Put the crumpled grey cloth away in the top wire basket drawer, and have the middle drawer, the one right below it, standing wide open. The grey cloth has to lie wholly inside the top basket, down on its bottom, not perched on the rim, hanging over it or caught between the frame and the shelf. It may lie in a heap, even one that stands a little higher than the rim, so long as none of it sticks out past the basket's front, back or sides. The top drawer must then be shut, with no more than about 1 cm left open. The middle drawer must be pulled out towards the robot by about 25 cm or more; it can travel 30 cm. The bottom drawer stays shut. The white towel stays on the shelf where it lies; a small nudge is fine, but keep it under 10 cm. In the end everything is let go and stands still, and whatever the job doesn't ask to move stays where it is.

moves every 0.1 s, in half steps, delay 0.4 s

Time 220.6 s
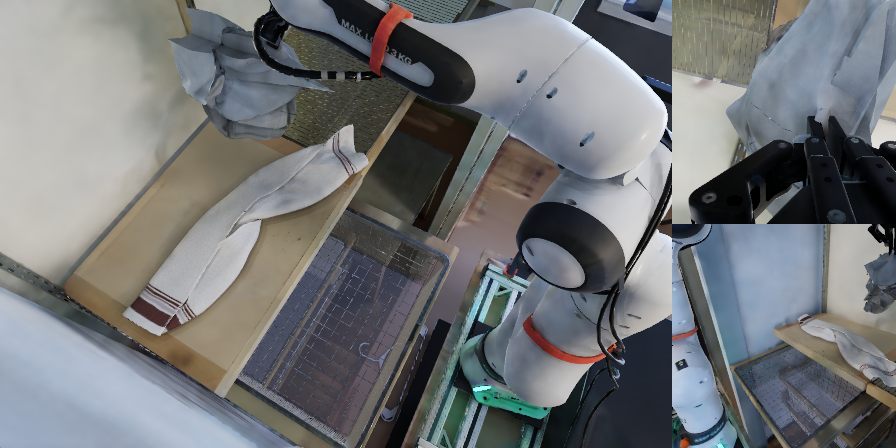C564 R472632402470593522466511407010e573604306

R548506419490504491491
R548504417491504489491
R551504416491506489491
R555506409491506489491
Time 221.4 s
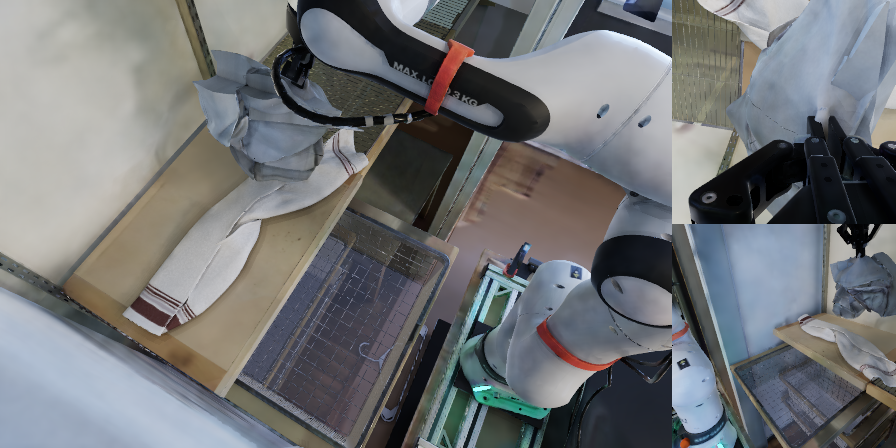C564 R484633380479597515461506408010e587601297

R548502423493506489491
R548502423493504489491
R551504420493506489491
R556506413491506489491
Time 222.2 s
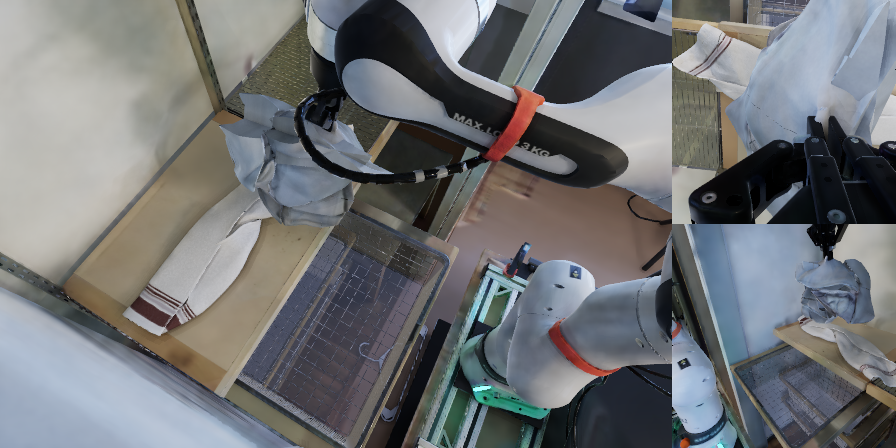C564 R495633357488599509457503410010e599602289

R545514426490504491491
R544522424492504493491
R545530422490504492491
R548540412488504492491
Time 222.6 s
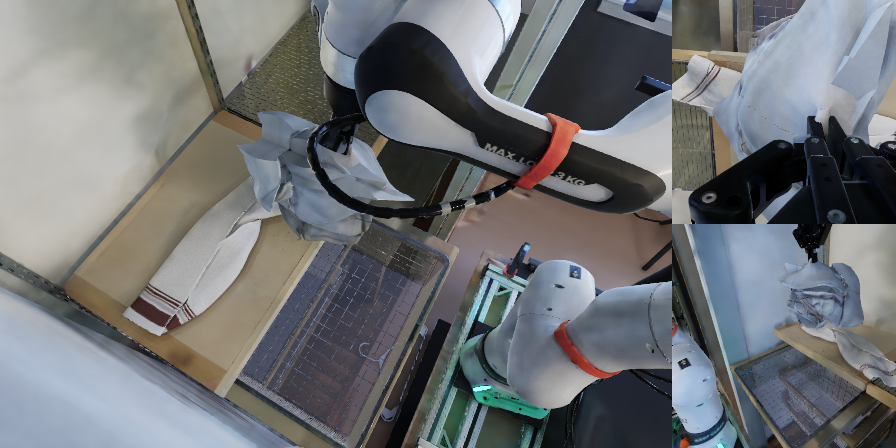C564 R501634347492599507455503411010e605603285

R539534425489504494491
R535548432491502495491
R533560437490502497491
R531576437490502497491
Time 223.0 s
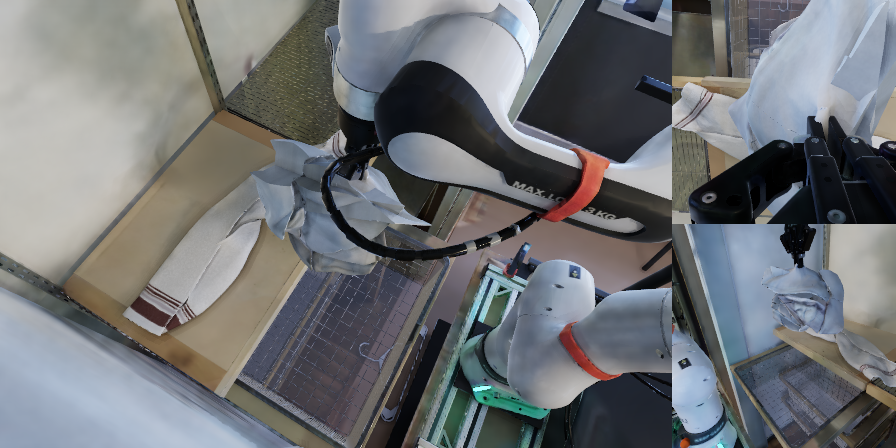C564 R507638338497600505452503412010e610604282

R521564448492502499491
R514570456493500502491
R510574463494500504491
R507586465494500504491
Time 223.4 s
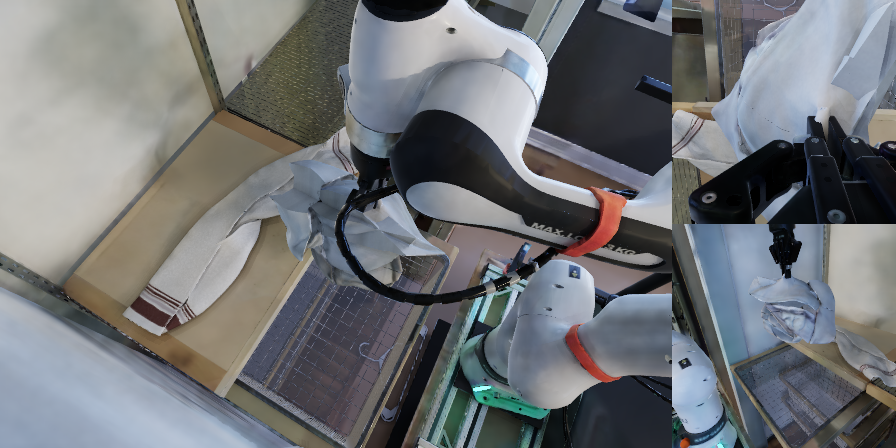C564 R512645330501600504451503413010e616607279

R506570468494500504491
R506574470494500504491
R503576472494500504491
R503586472494500504491
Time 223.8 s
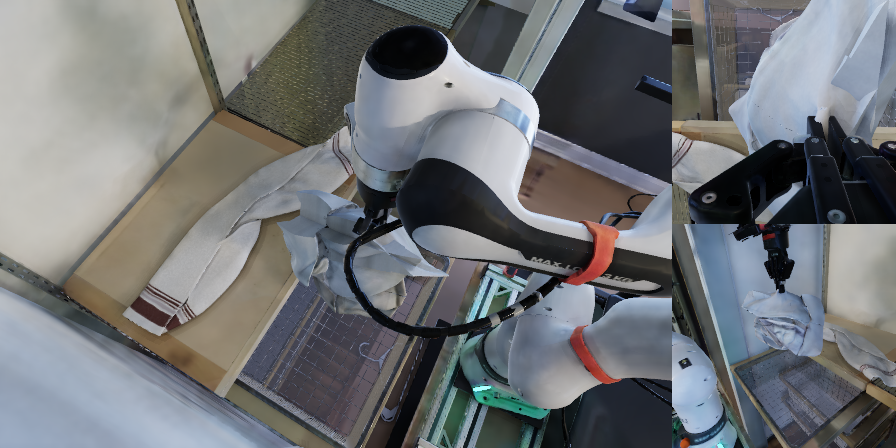C564 R515656325502600503451503413010e621609276

R502570473492500504491
R502572475492500504491
R499574479494502504491
R495582482495502503491
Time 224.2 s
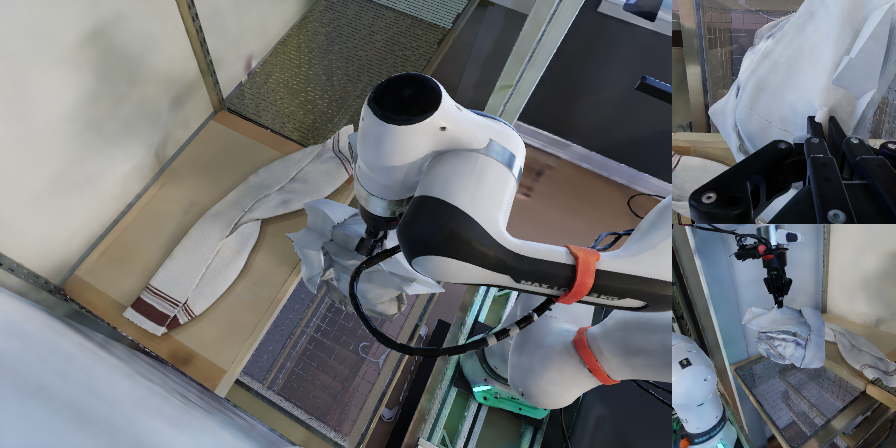C564 R516669324502600503451503413010e624611275

R497568482495500503491
R495570482493500502491
R495574484493500502491
R492582485493500502491
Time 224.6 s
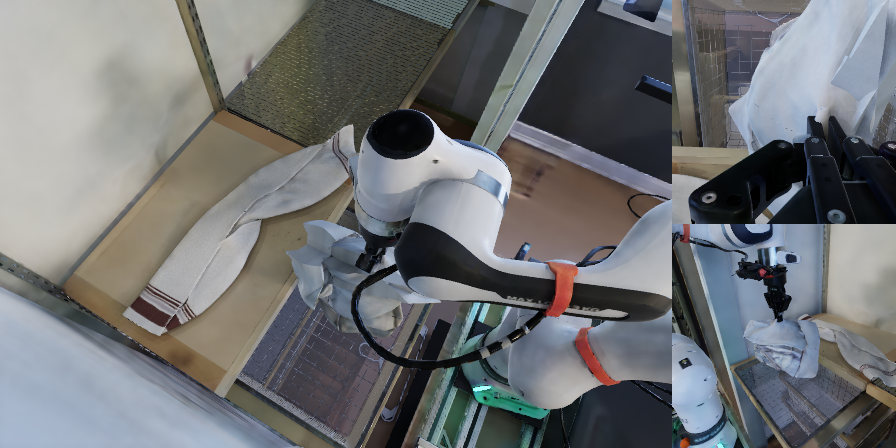C564 R517681323502600502451503413010e626612274

R492568485493500502491
R490572486491502501491
R487576487491502501491
R485586489491502501491
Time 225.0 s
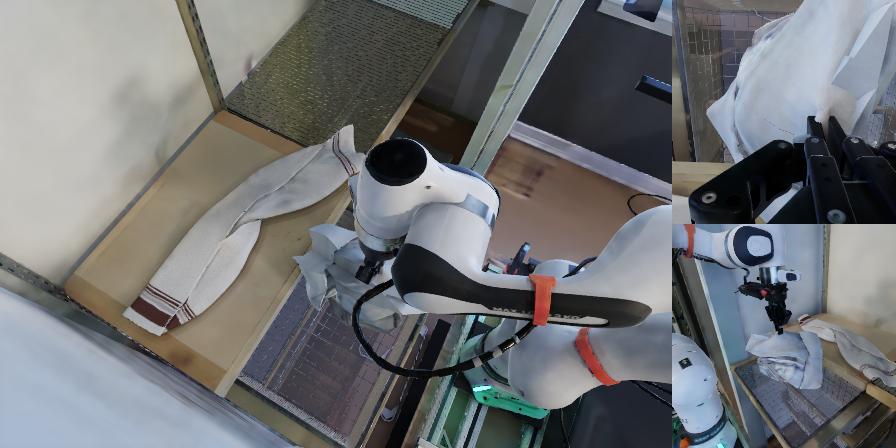C564 R517693322502600502451503413010e626612274

R487572489492500499491
R486574491492500499491
R485578493490502499491
R483586494489502501491
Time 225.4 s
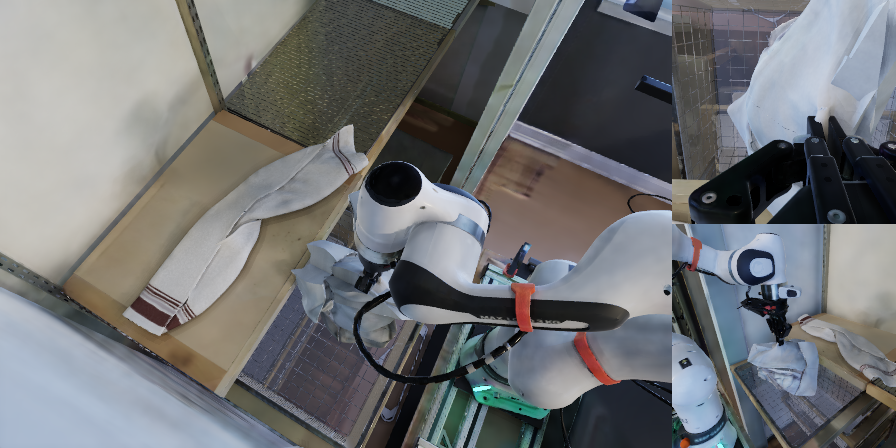C564 R517705322501600502451502413010e624610275

R485572493490502499491
R484576497490500499491
R481580500489500501491
R479588501489500501491
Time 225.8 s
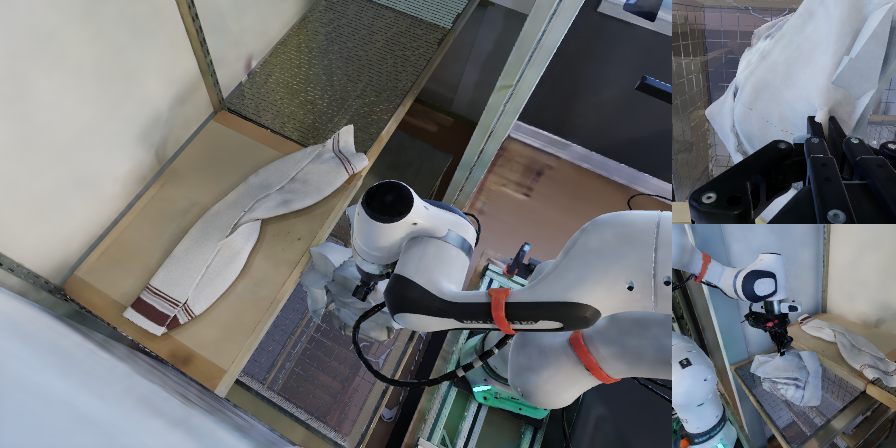C564 R516717322501600501451502413010e619608277

R481574500489500501491
R478578503491500501491
R472582508491500503491
R467590510492498504491
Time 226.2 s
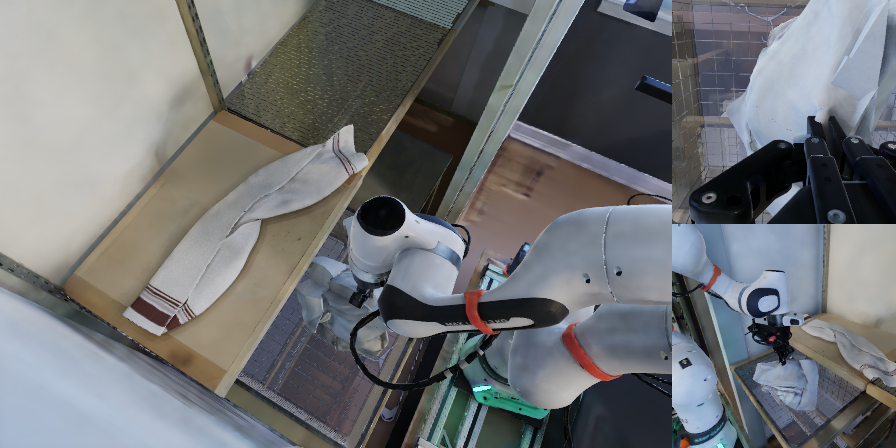C564 R515729322501600500451501413010e610604281

R474578508491498501491
R473582510493498502491
R470586513493500502491
R465596518495500503491
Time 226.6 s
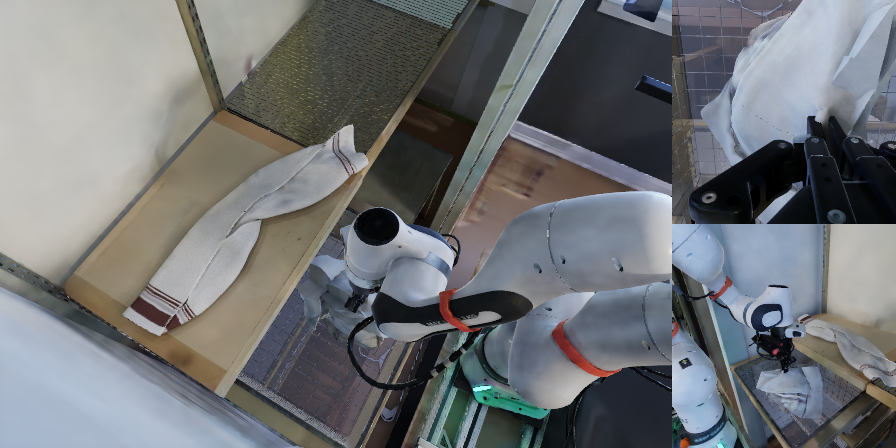C564 R513740323499600499450499413010e599602286

R472578516
R475584517496498501491
R477588518
R478590516497500501491
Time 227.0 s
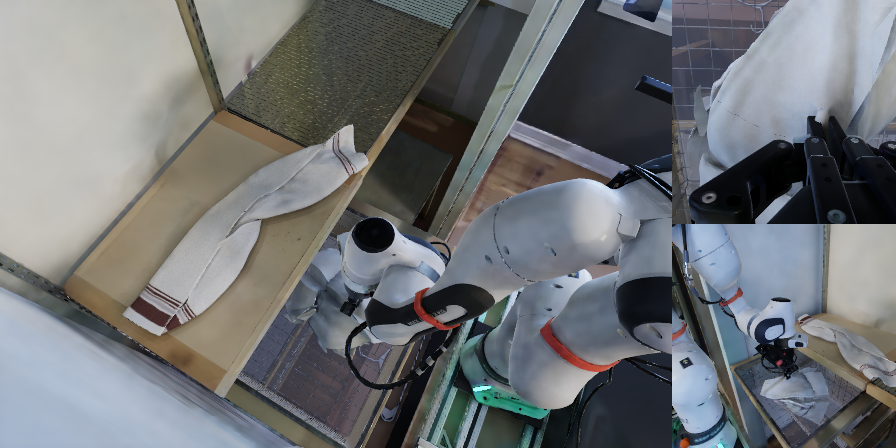C564 R510751323496600498451497413010e585601293

R482576515
R484570510
R485562508500498500491
R486554510
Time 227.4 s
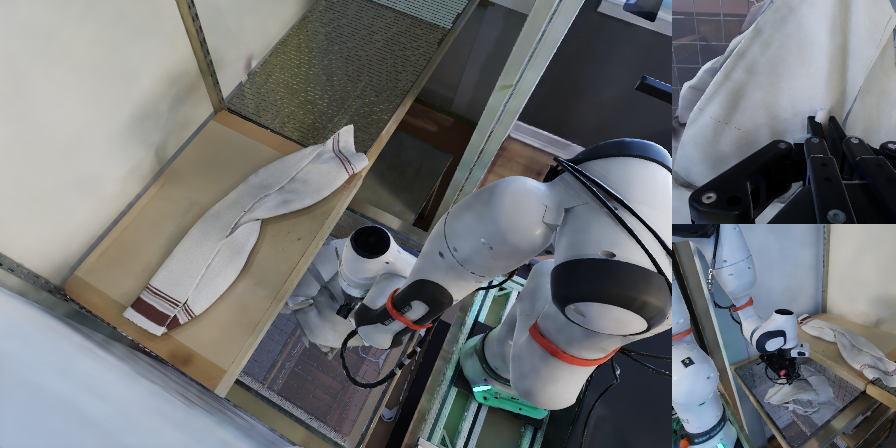C564 R508761325494600498451495413010e570604298

R490550511
R494544513
R494538513
R494536511
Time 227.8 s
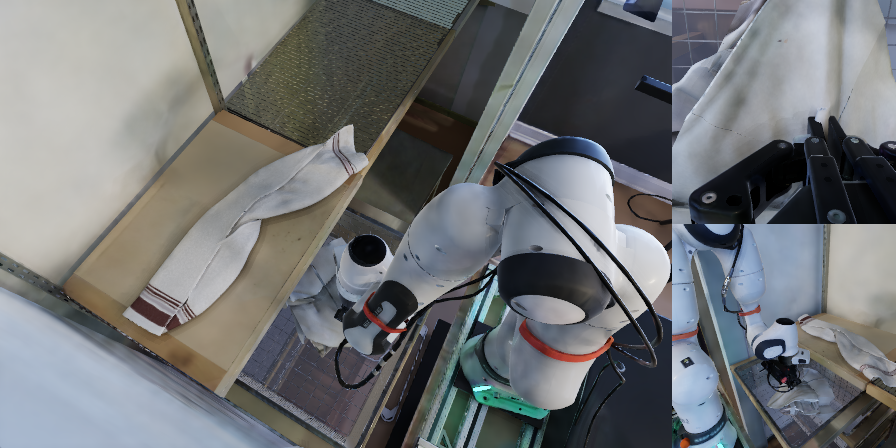C564 R506770325493600499451496413010e559608302

R493534508
R493532508
R493528508
R495524509498500499540
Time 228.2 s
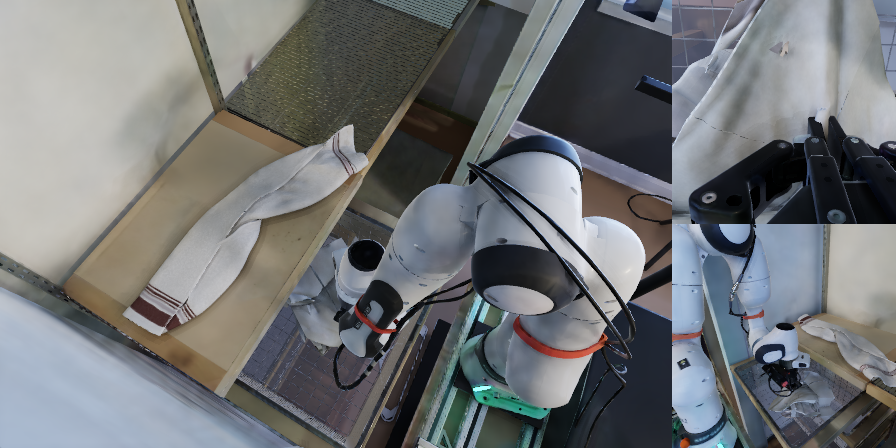C564 R506774325493600499451496413010e553611305

R495518509498500499540
R498514508498500499539
R498512508496500499529
R498512506496500499519
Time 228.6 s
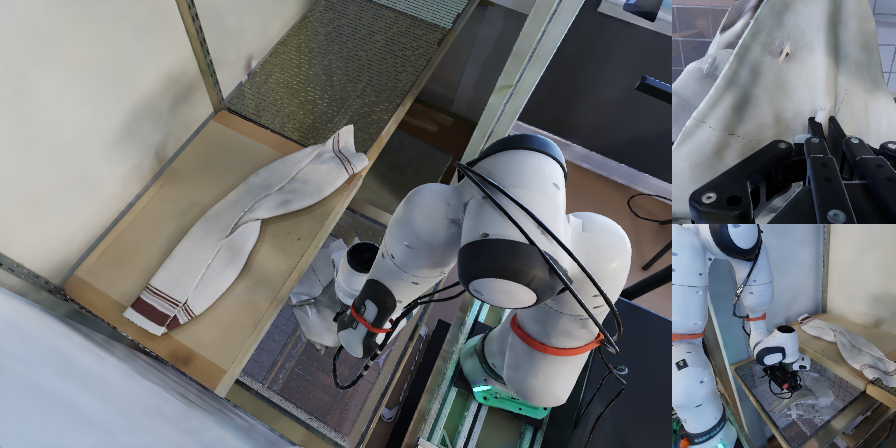C564 R506777325493600499451496413010e550613307

R498512506496500499509
R499510502
R500506500
hold
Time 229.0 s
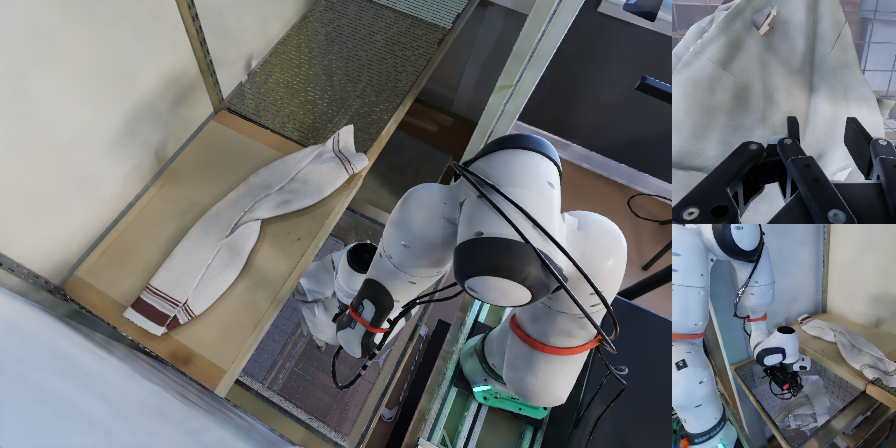C564 R505778326493600499451496413045e549614308

R501500496
R501498496
R501496496
R503496499
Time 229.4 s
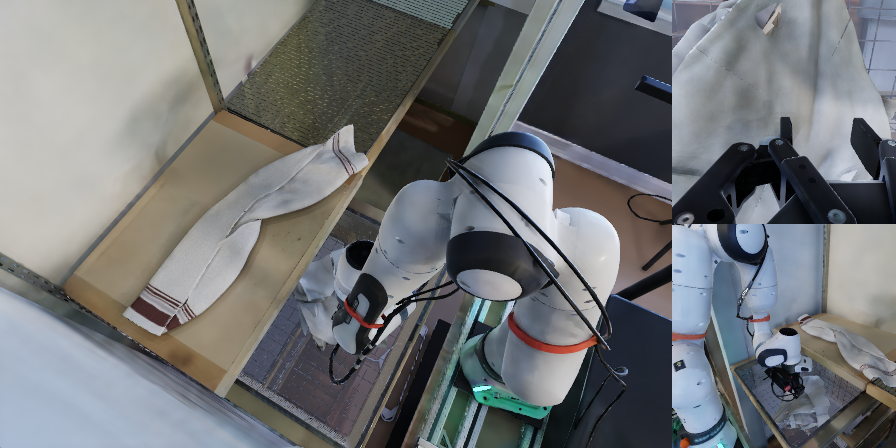C564 R505779327493600498451495413050e548615310

R503496499
R502496501
R502496501
R500496500
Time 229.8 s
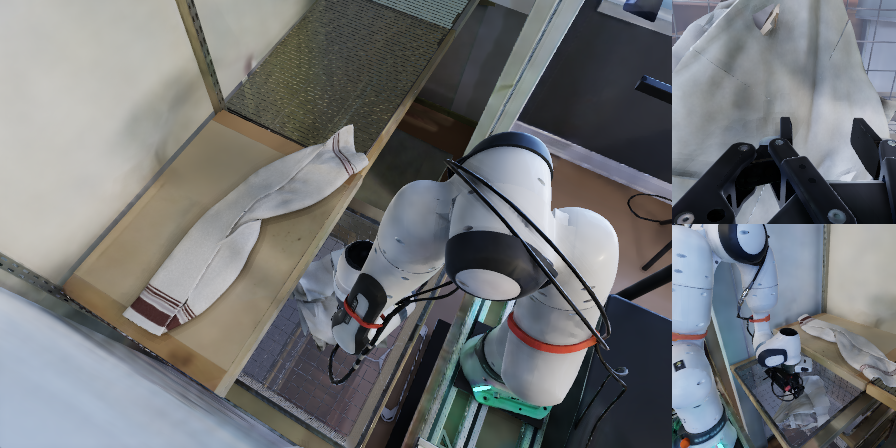C564 R505780326493600498451495413050e548615310

R500496500
R500496500
R500496500
R500496500
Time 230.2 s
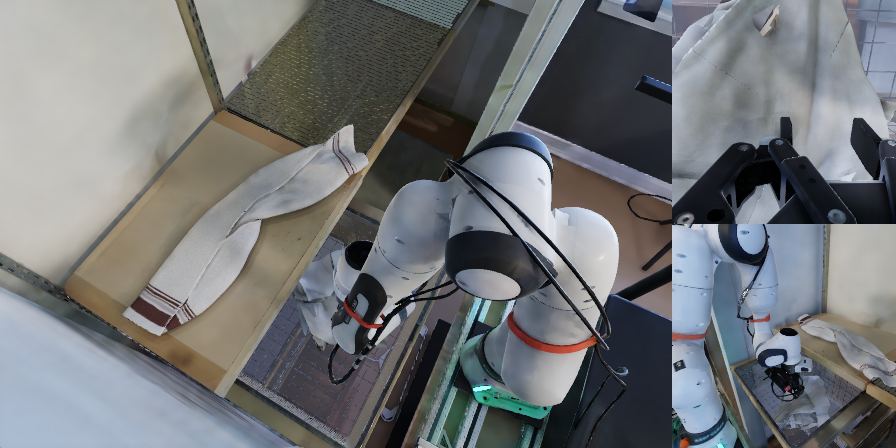C564 R505780326493600498451495413050e548615310

hold
hold
hold
hold
hold
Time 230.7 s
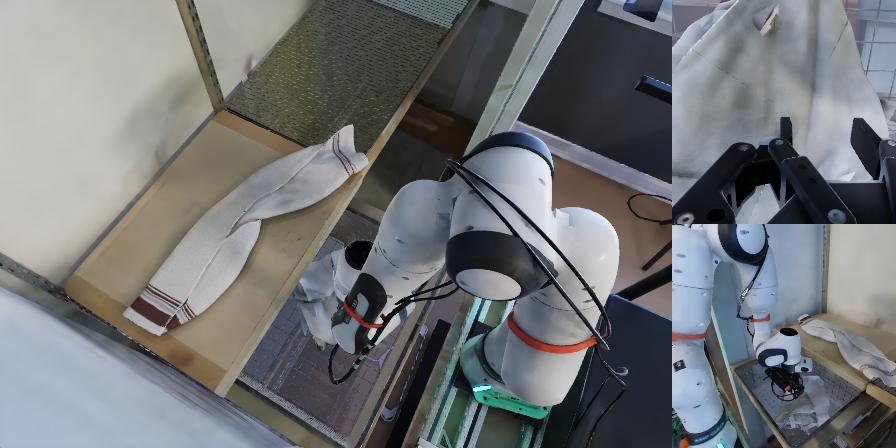C564 R505779326493600498451495413050e548615310

hold
hold
R507454498
R512410496
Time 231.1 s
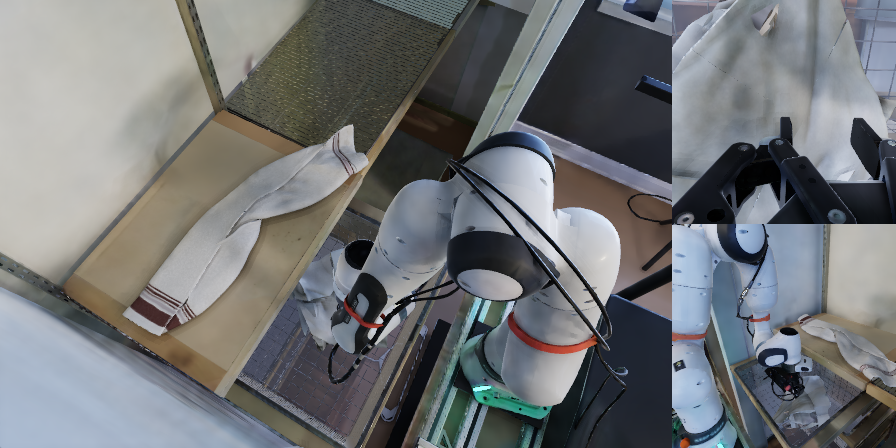C564 R505779326493600498451495413050e549614309

R530372497496500499495
R546350496490502497495
R580356499480504491486
R606370510472504489489
R613400516472504489481
R607426520473502491489
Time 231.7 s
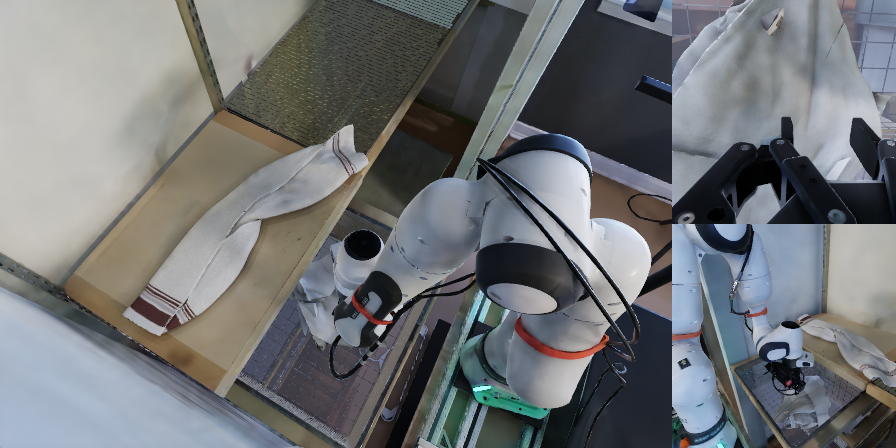C564 R506770327495600496452494413046e559609304

R601446520475500492491
R570468517485498493500
R571478515487498496492
R578484513486500498492
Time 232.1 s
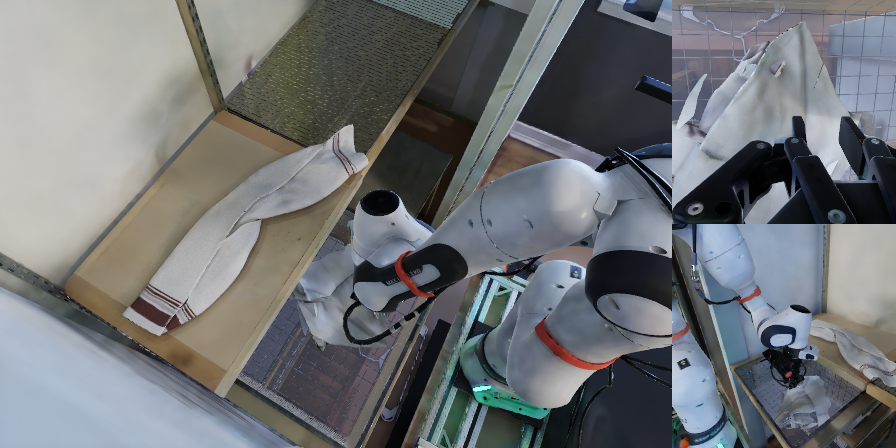C564 R519752328501598481449484416028e584601296

R592484513484500499494
R573488515490500499500
R575490514491502503495
R582494508491502503495
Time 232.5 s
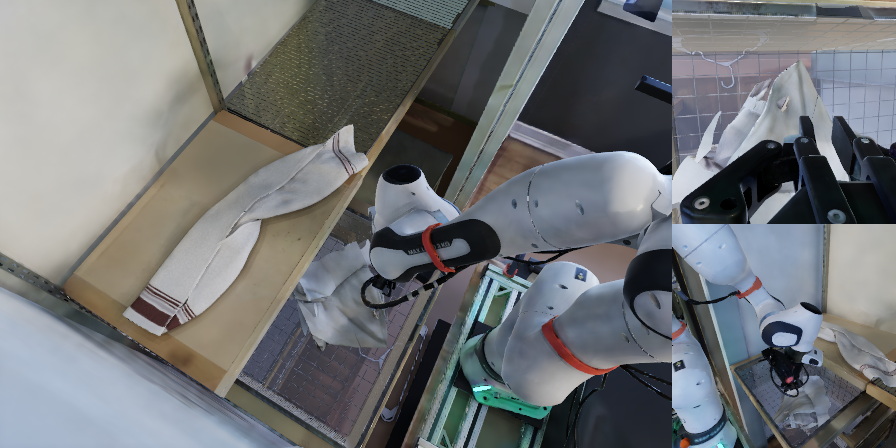C564 R531746329503595469447475419018e594601292

R597498506485502506495
R575500508491502503500
R577500508492502506496
R582502506492502506500
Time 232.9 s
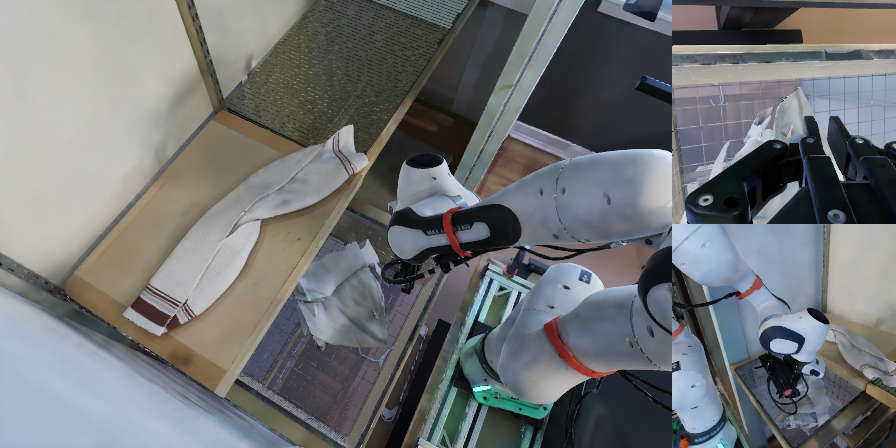C564 R542744329502592461447468422012e600602290

R596504504489502507500
R576504506492502506500
R578514507492504506495
R582524508490504505495
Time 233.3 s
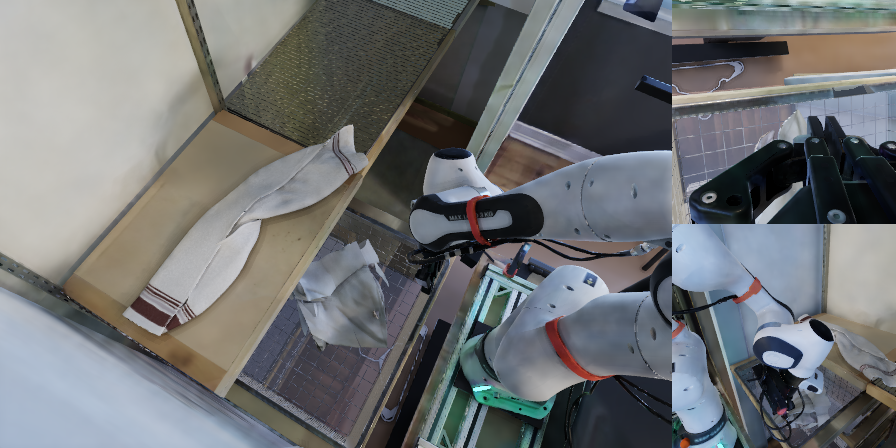C564 R553743328499588453446460426007e604602288

R585530509491502503500
R567556514492502499500
R547574517495500496500
R533586521498498493500
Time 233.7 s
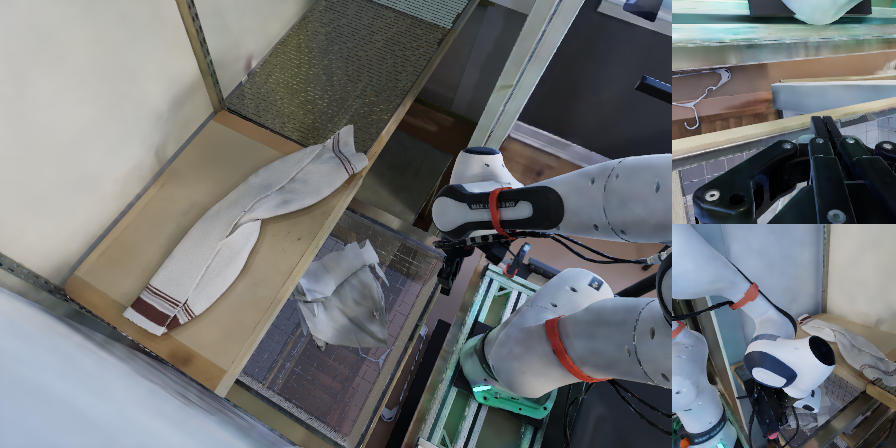C564 R563744327493585448447452430002e607603286

R524574523499498491500
R520570523501498490500
R516562528501498490500
R513556532502498492500
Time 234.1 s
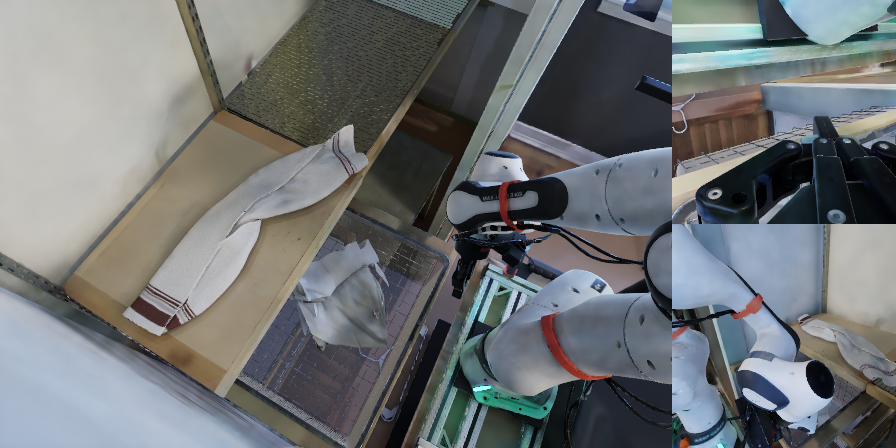C564 R570749326488582444448447433000e604603290

R514552534502498492500
R516548535505498491500
R517544533505498491500
R517542531505498491500
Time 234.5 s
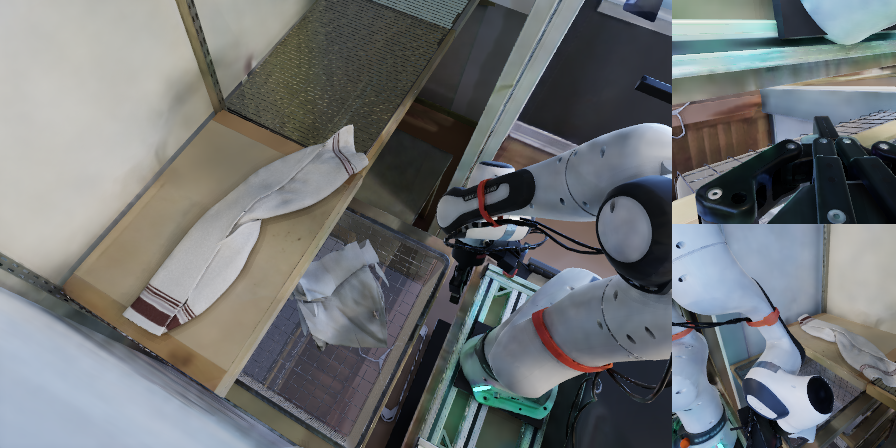C564 R570756325488581442449446434000e595602301

R515540530505498491500
R513540530505498491500
R514536528505498491500
R515530526505496491500
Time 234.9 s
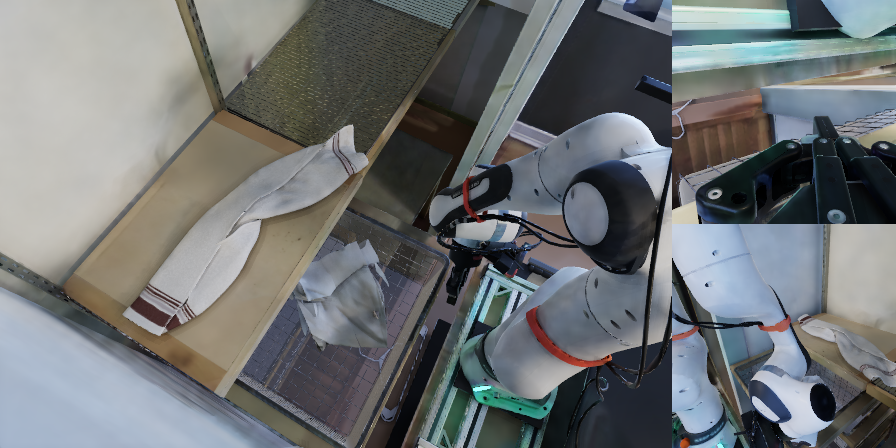C564 R569760325488581442449445434000e589603307

R517526526505496491500
R515522526507498492500
R515520526507498492500
R513520525507498492500
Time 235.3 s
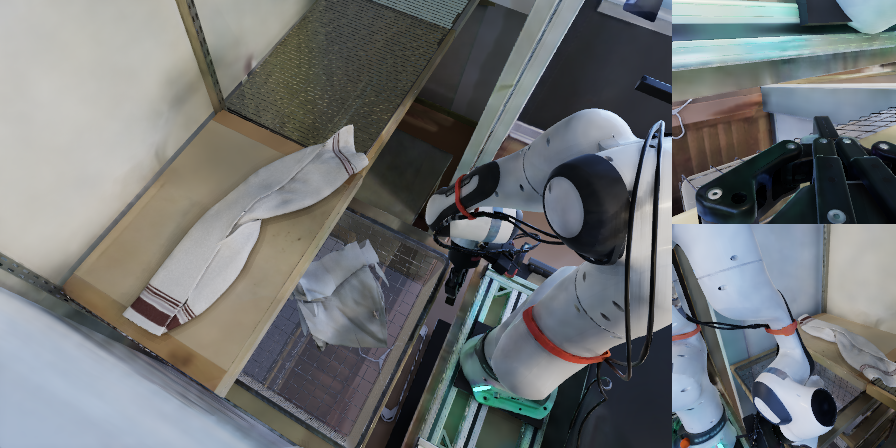C564 R569763326488580442448445435000e585604311

R512516521504498493500
R508512513502498494500
R506508506
R503504503
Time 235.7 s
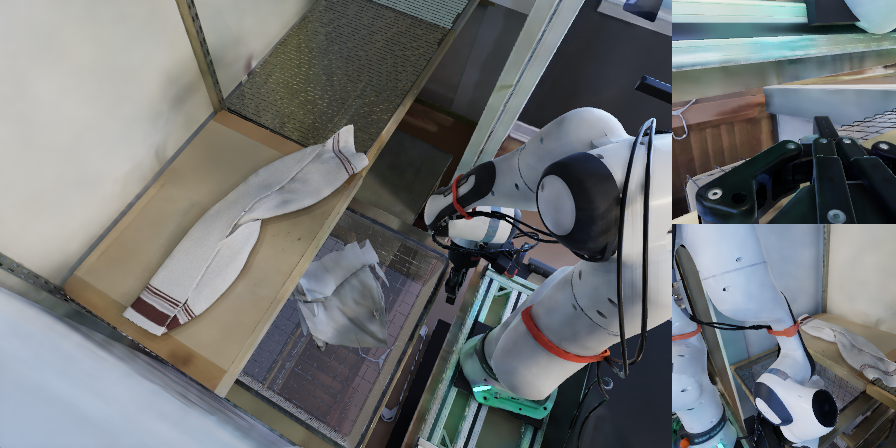C564 R570764327489581443448446434000e583604312

hold
hold
R496496499
R496496499
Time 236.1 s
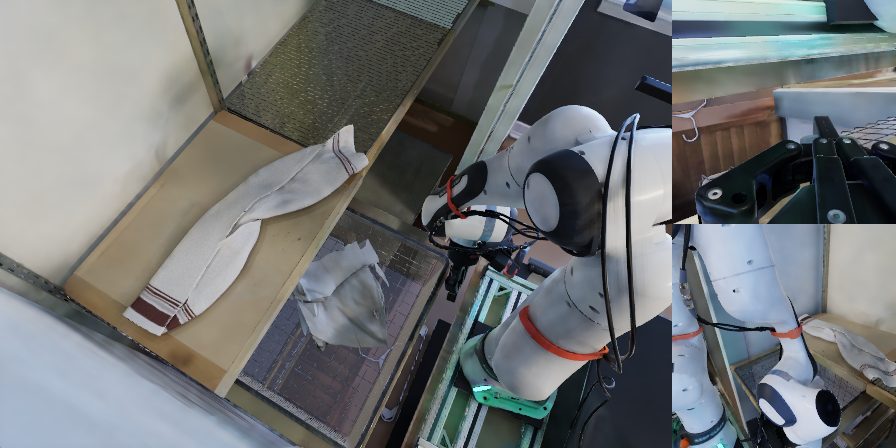C564 R571766329492582444447449432000e580605314

R496496499
R496496499
R496496499
R496496499
R496496499
R497496497
R497496497
R499498497
R499498496
R500498494
R502500494
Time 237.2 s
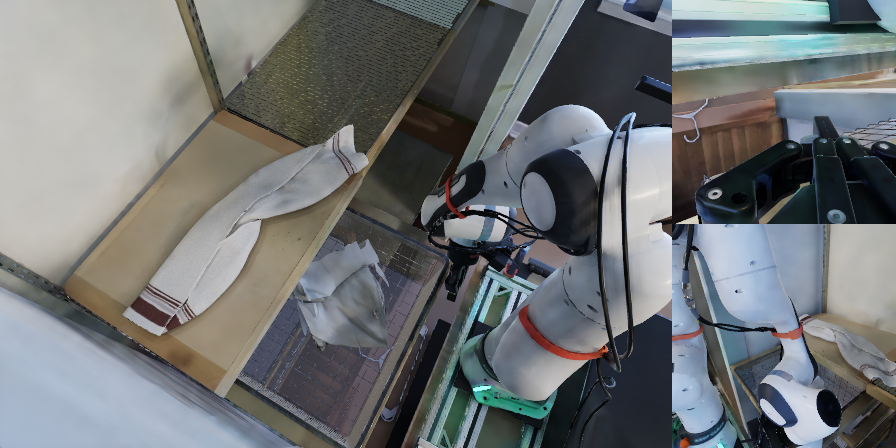C564 R571766330492582444447449432000e580605315

R501500496
hold
hold
hold
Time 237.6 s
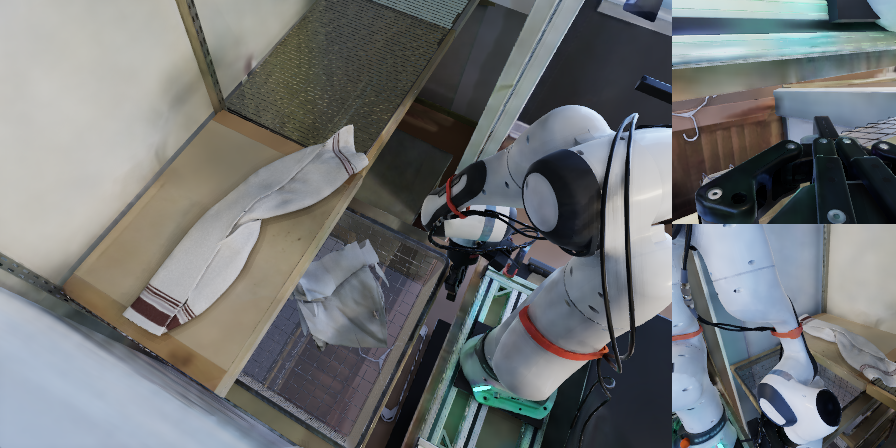C564 R571766329492582444448449432000e580605314

R491500508501500503500
R481500513504500506500
R470500520506500508500
R467500525507500511500
R457502534512498514500
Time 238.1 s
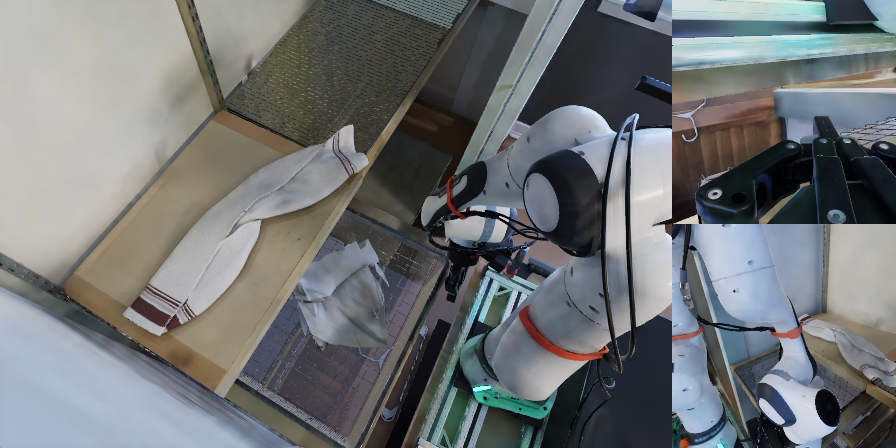C564 R571766329492582444447448432000e580605314

R449504540515498520500
R433504550518498527500
R417502559523498533500
R429502557520496530500
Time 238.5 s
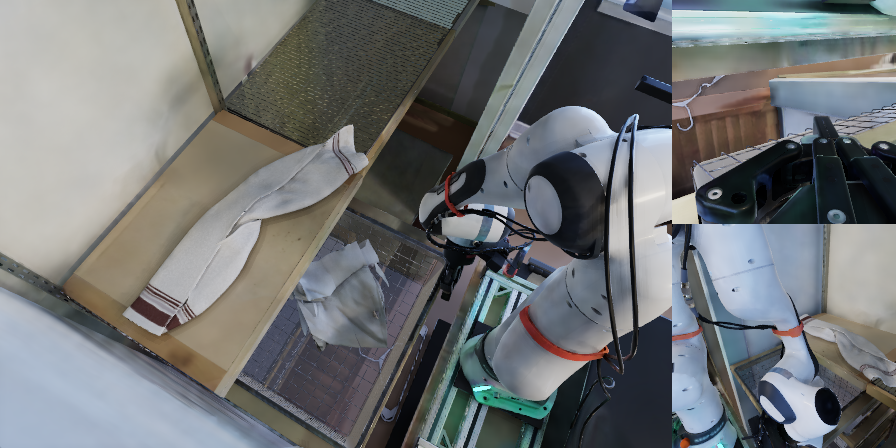C564 R567766330487583445449447432000e580605314

R426502560522496530500
R423504561524496531500
R435508557521496526500
R430508559520496528500
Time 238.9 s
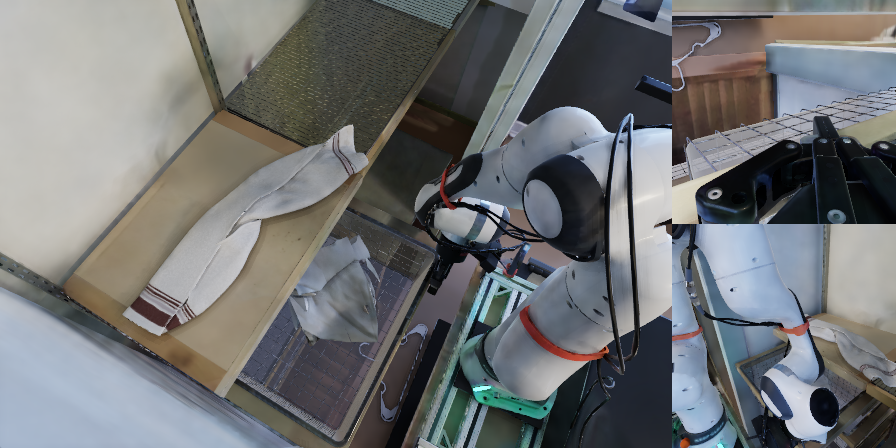C564 R558766335475584452456446429000e579605313

R427510562522496530500
R435512557518496527500
R428512560520496530500
R421510562519496532500
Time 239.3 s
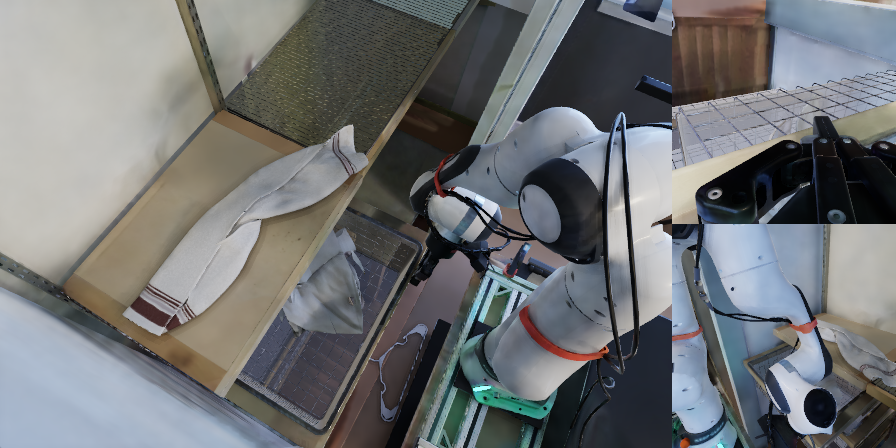C564 R547764340461583460464447423000e578605314

R429510557518496529500
R423510561517496531500
R416512563520496534500
R427514556518496529500
